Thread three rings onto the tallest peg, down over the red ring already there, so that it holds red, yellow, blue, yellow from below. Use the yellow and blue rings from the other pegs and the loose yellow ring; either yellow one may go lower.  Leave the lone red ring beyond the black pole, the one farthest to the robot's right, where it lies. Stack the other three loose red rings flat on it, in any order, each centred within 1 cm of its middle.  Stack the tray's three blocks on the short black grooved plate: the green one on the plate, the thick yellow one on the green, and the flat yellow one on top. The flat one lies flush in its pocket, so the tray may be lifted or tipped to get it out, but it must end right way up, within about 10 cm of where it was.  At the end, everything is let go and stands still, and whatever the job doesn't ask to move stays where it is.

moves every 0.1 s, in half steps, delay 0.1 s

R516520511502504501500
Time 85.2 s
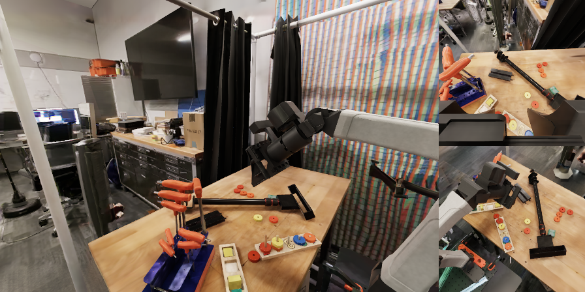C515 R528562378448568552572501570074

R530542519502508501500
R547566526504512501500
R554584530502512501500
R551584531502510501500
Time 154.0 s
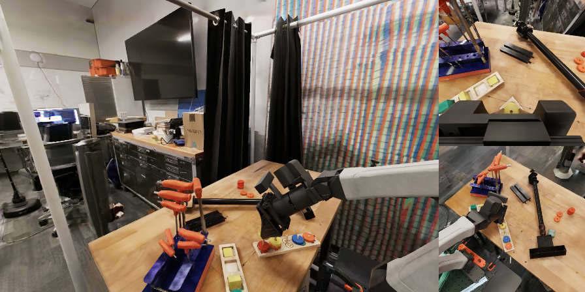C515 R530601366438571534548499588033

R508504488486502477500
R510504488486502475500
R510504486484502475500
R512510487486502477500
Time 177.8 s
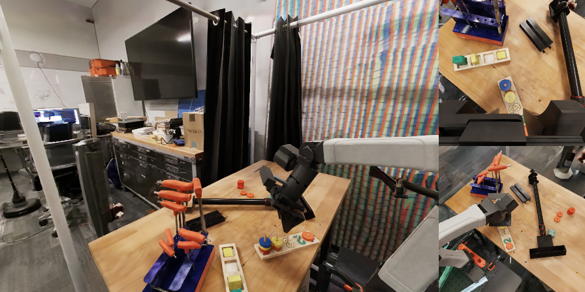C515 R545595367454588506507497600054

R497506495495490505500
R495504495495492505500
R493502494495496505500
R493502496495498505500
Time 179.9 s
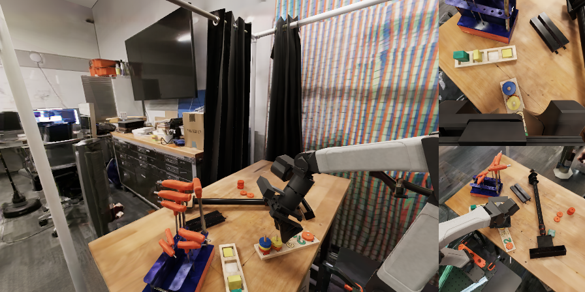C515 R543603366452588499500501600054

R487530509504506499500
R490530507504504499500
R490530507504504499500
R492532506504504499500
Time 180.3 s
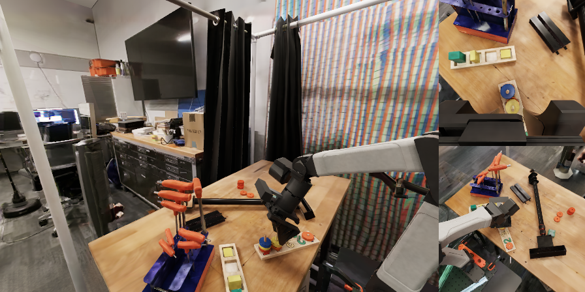C515 R541606367451587500500501600054

R495528503
R495522503504504499500
R497518503504504499500
R497516503504504499500
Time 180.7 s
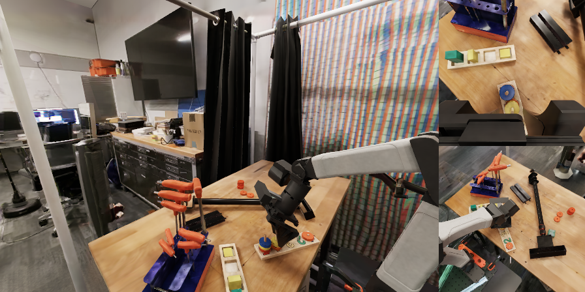C515 R541607367451587500500501600054

R498516501
R498518501
R499514502
R500506506
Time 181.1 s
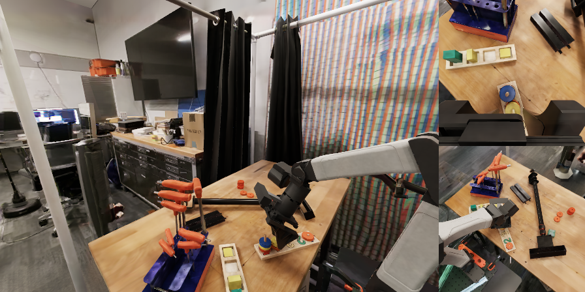C515 R541609366451587500501501600054

R500500508
R501498504
hold
hold
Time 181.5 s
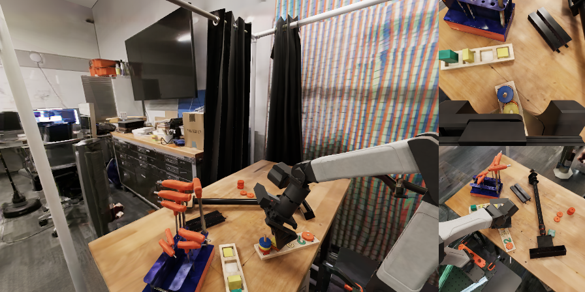C515 R541609367451587502502499600054

hold
hold
R501500498498500499467
R501500498498500499467
R501500498498500499481
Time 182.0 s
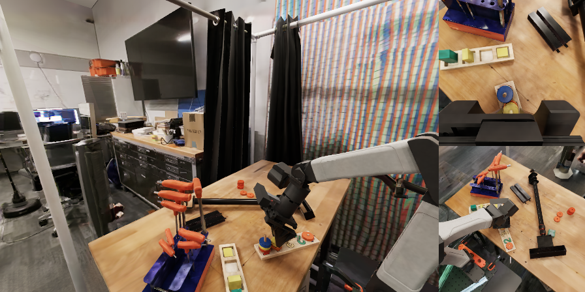C515 R541609367451587502502499600036

R501500498498500499491
R501500498498500499491
R501500498500500500491
R503488497
R503476497
R505462495
R505448495
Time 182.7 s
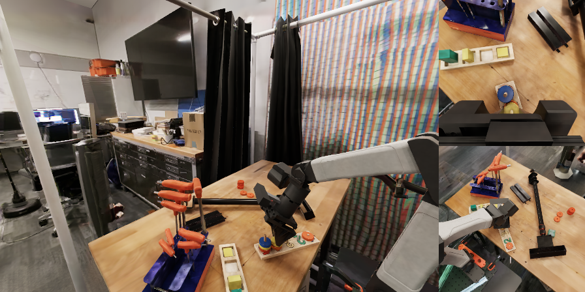C515 R541609367451587502502499600032

R503430497
R503420497
R504424493504510507490
R503436488505518512490
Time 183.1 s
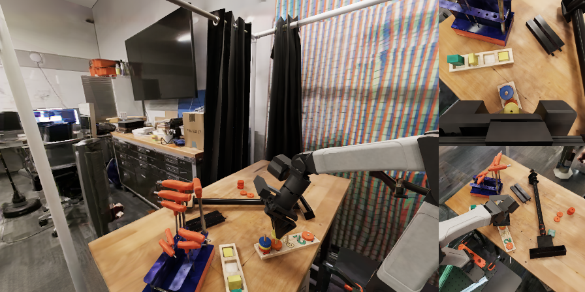C515 R540600368450587503503498600032

R503450482504530516490
R501462482503536519490
R499476481504542522490
R494482486506544524490
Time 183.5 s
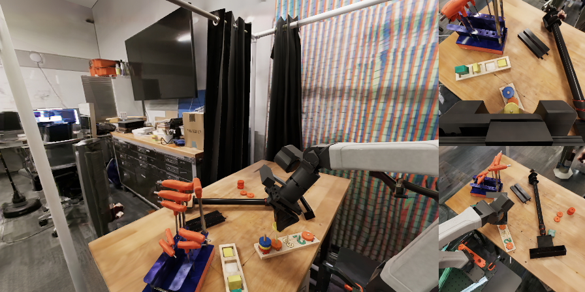C515 R541594364445582513518497598032

R488480492509546527490
R482476499511548528490
R483476501513548529490
R482478503511546528490
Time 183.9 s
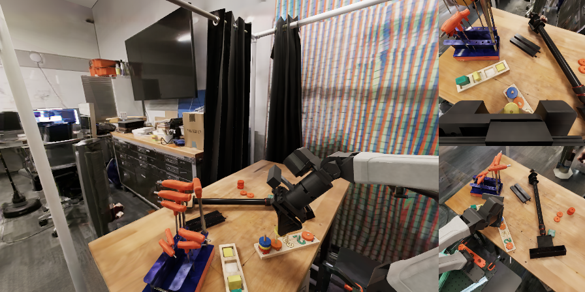C515 R540593360441577524535497594032

R487482509510538524490
R487484511509536521490
R487488511509536521490
R487490509509532521490
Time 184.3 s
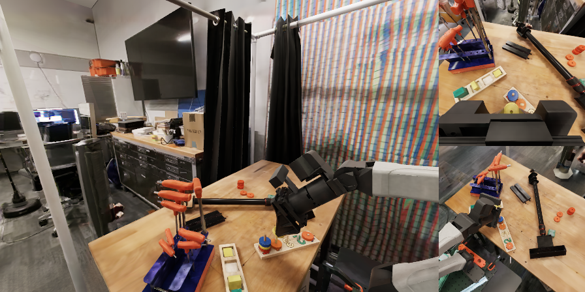C515 R538593359439570537550498587032

R491490510507528519490
R492486514508524517490
R492486514509518513490
R495486511507512510490
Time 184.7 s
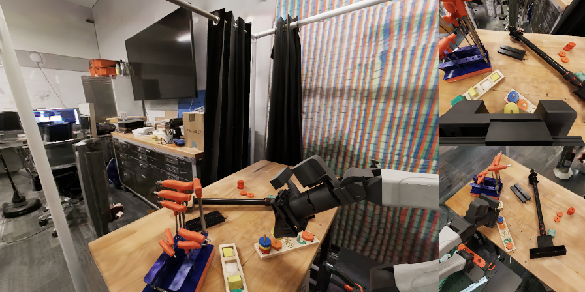C515 R537593358440566545559499580032

R497488512506508508490
R497488510504506507490
R498490508505504505490
R498492506505502505490
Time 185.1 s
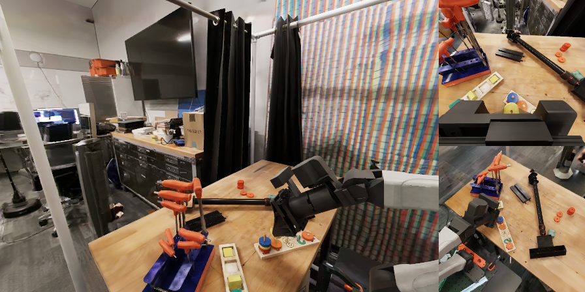C515 R537593359440564548562500578032

R499496504
hold
hold
hold
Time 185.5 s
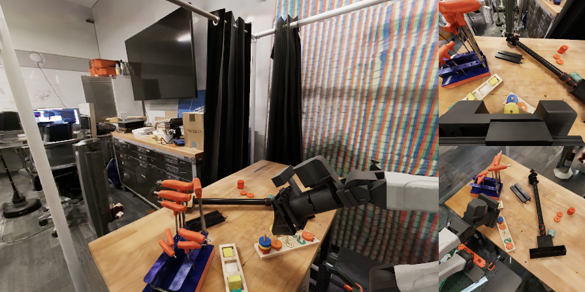C515 R536592359439562549563500578032

hold
hold
R496510507
R490518512499500498490
R488522513
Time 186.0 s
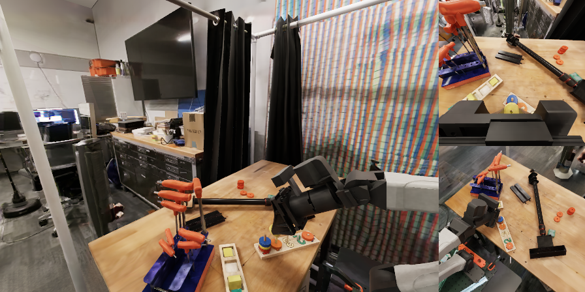C515 R536592360439561550563500578032

R487524515
R490520514
R490518514
R491512510
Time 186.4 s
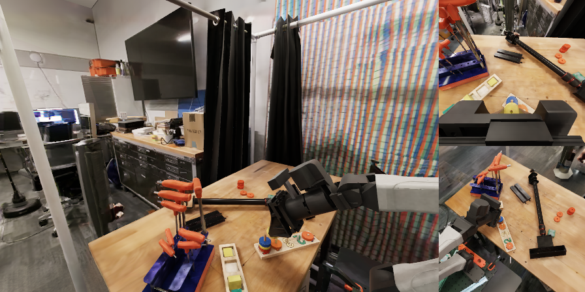C515 R534595361440562550563500578032

R491512510
R491514510
R491516510
R494514507
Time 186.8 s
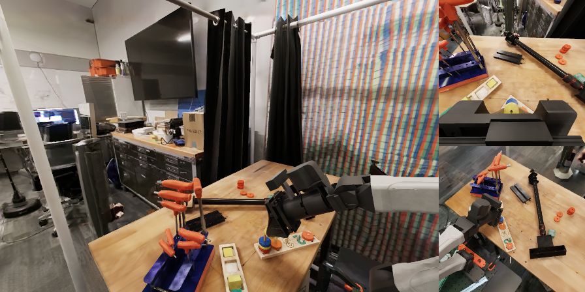C515 R533596362439562550563500577031

R496510505
R497506503
R499508502
R499508502
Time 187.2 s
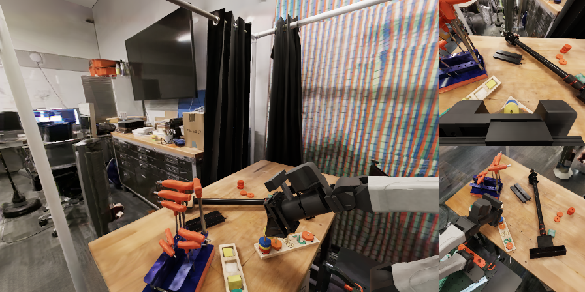C515 R533597363439561550563500577031

R499510502
R500508500
R500506500
R500502500
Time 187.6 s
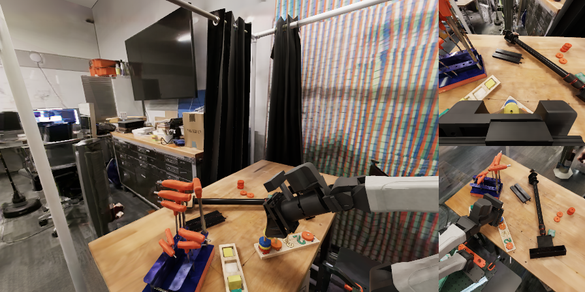C515 R533597363440563550564500577031

hold
hold
hold
R499500498498502501490
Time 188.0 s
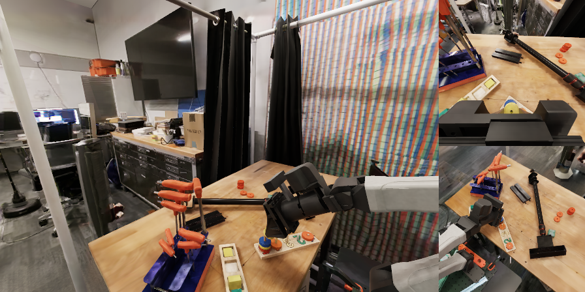C515 R533598363440563550564499577031

R498500499495506503490
R499500498495508505490
R499500498492508506490
R499498498494508507490
R497498497494508507490
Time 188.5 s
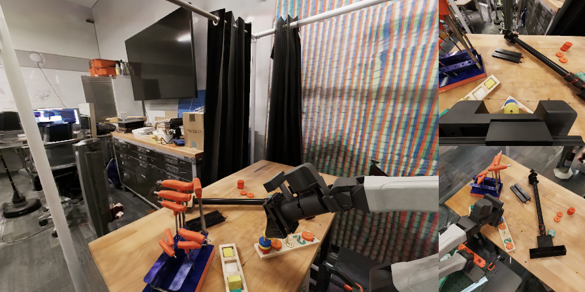C515 R533598363440563550564500577031

R497498497494508507490
R498496499495506505490
R498496499496506505490
R498496499
